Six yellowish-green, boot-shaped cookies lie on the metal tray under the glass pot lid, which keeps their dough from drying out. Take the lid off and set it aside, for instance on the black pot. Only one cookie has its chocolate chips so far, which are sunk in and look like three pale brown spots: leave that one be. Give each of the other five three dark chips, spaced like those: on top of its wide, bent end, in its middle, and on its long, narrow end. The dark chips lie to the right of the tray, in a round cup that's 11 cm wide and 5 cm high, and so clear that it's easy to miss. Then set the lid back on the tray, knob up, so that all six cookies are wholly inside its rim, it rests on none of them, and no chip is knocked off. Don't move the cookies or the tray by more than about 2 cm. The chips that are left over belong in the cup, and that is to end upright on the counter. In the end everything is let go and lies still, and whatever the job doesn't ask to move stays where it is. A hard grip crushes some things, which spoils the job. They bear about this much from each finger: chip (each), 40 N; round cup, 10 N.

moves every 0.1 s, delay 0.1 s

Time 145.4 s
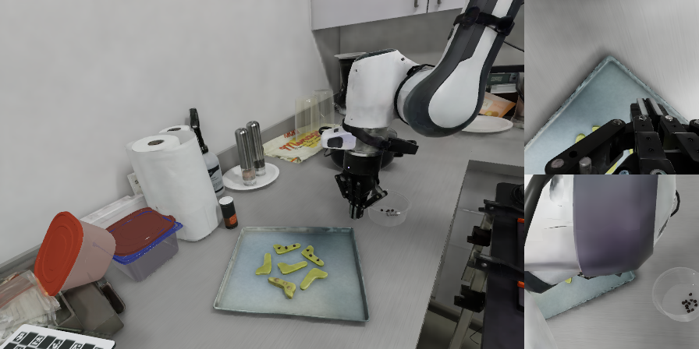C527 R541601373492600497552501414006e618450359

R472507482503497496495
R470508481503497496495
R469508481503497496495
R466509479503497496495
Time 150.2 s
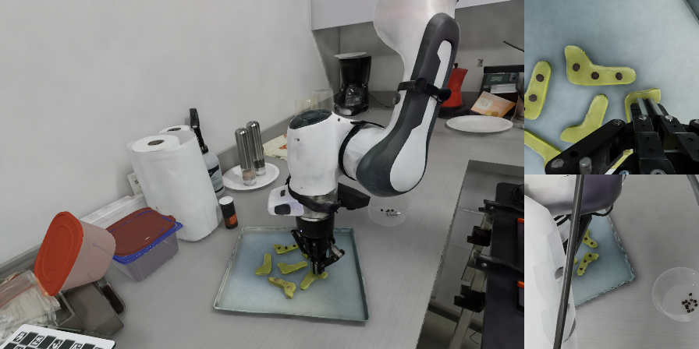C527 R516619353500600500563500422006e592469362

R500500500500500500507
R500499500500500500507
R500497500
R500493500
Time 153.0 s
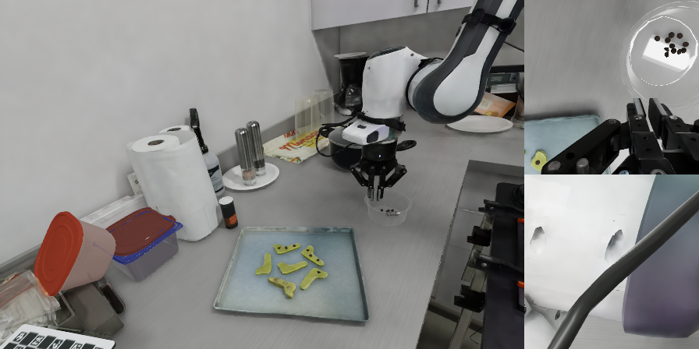C527 R562602393499600501595501470013e630450364

R519492526500487503500
R518492525500489503500
R509493518500492503500
R503500512500495503500
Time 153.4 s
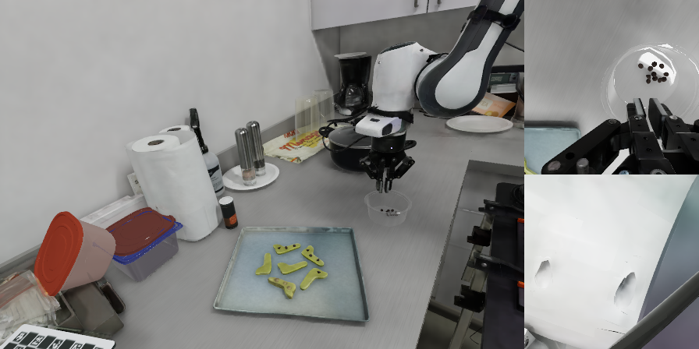C527 R570601401498600500598502482013e635449364

R498505508500496502500
R496509507500496502500
R494511508501496503500
R492512508500497503500
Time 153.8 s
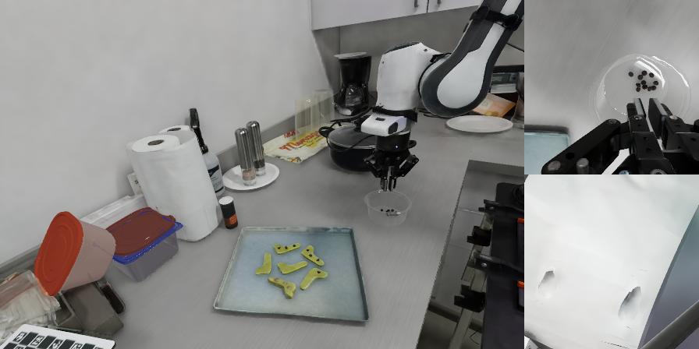C527 R573602402499600500599501484013e636449365

R491513507500497503500
R490513507500498503500
R489512509500498503500
R488511509500499503500
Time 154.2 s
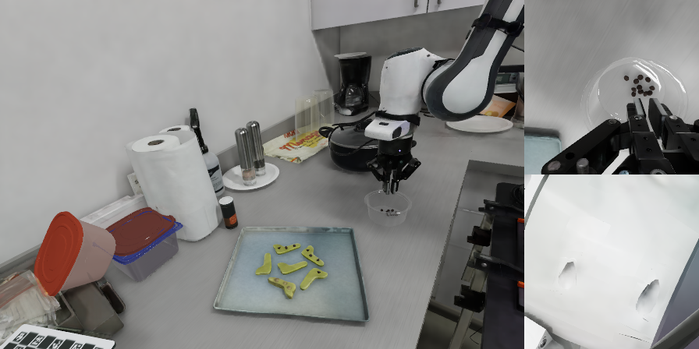C527 R574605402499600500599501487013e636451367

R487508509500500503500
R486506508500500503500
R486504508500500503500
R486503508
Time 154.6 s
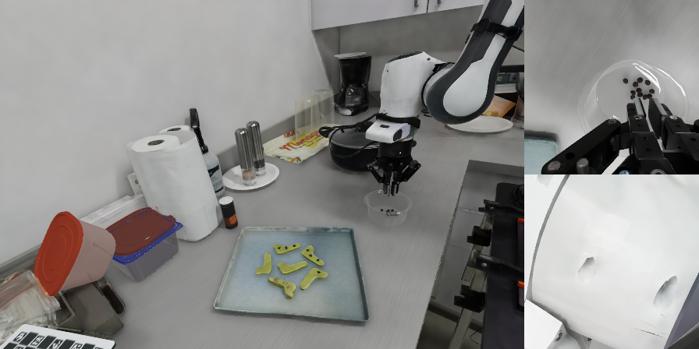C527 R575607402499600500599501488013e636452369

R487503507
R487503507
R489503506
R492503504
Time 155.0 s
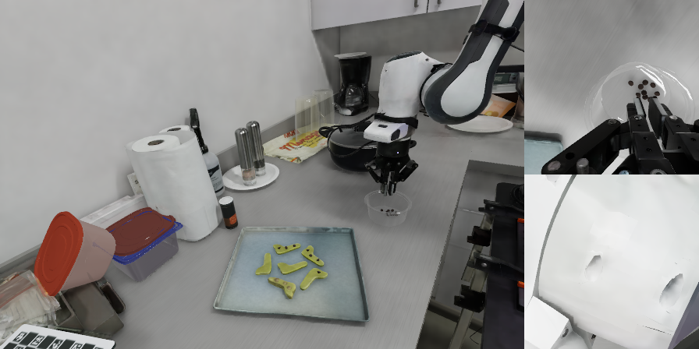C527 R573607403497600500599503488013e636452369

R496502502
R498501501
hold
hold
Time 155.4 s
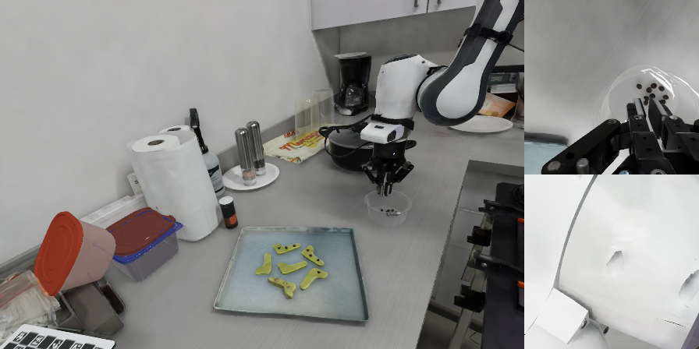C527 R571608404496600499599504488013e635454371

R501499499
R501499499
R502499499
R502499500
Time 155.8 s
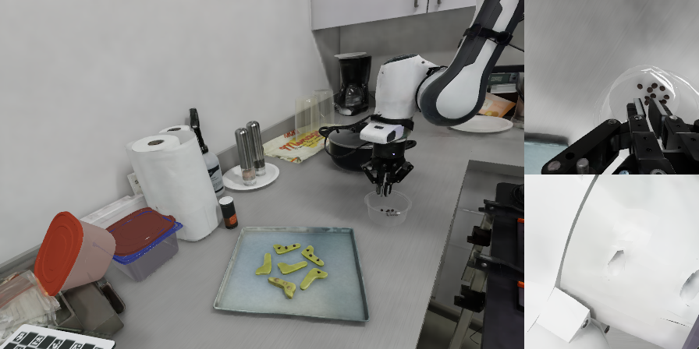C527 R571608404496600500599504488013e635454371

R502499500
R502498500
R502498500
R502498500
R502498500
R502498500
R502498499
R501499499
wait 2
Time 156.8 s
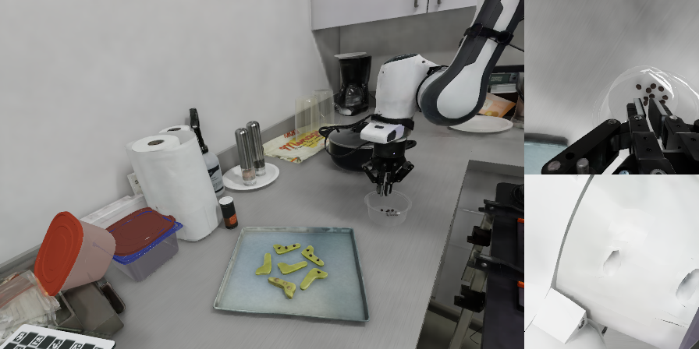C527 R571607404496600500599504488013e635454371

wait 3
R500509500
R500518500
R499524500
R497528498
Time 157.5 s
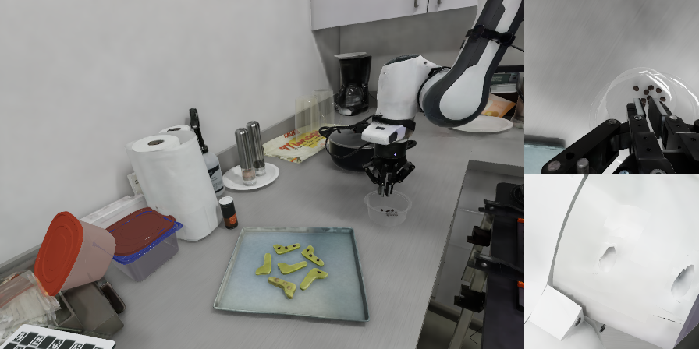C527 R572609404497600501599503488013e635454371

R495525499
R494523501
R494522503
R494518503
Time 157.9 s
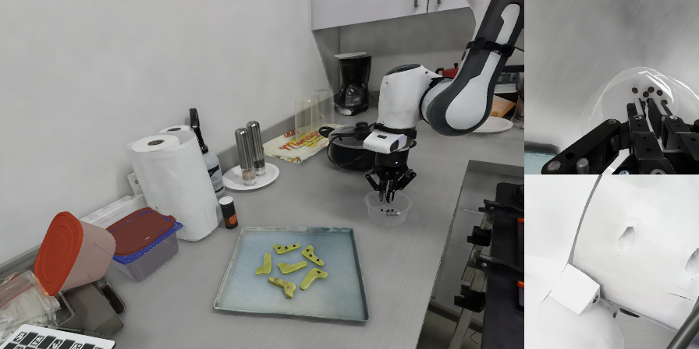C527 R573613403497600501599503488013e632456374

R495517503
R495517502
R495517502
R496517502
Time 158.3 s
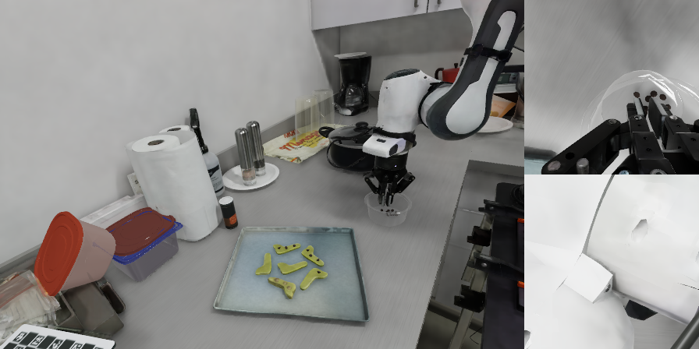C527 R572616404496600501599504488013e631458376

R496517502
R496516502
R496515502
R496514502
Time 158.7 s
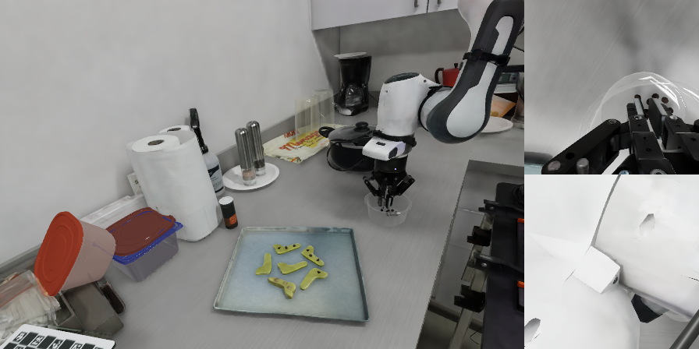C527 R572618404496600501599504488013e630460377

R496513502
R496512501
R496511501
R497511501
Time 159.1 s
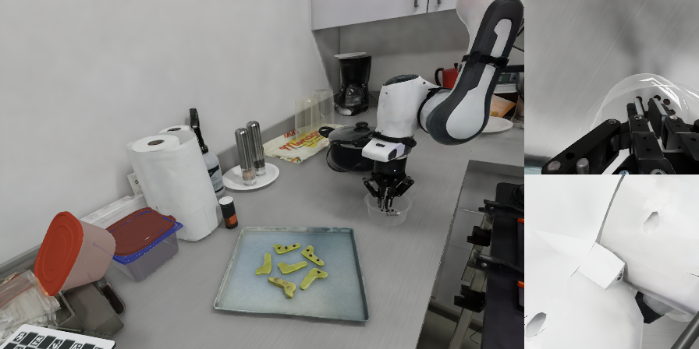C527 R572618404496600501599504488013e630461378

R497510502
R497509501
R498507501
R499505500
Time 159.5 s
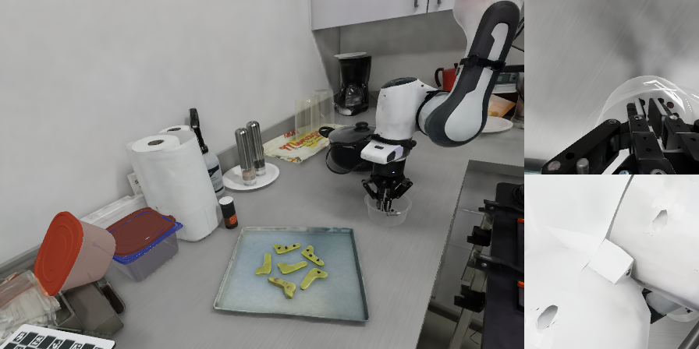C527 R571620404496600501599504488013e630462379

R499504499
R500504499
R500502499
R500500499
R500488499
R500475498500499499500
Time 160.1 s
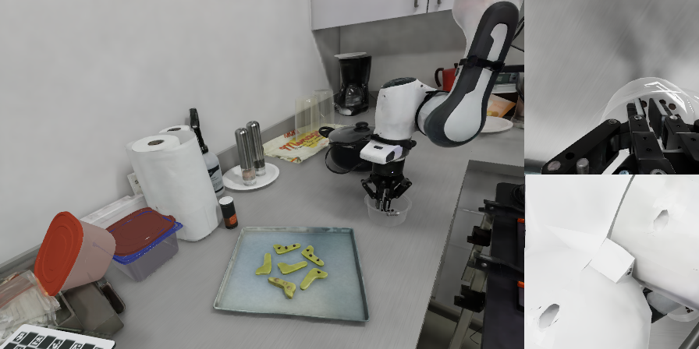C527 R571620404496600501599504488013e630462379

R502463498501496497500
R507453498503492493500
R514460497503492493500
R517471495502494493500
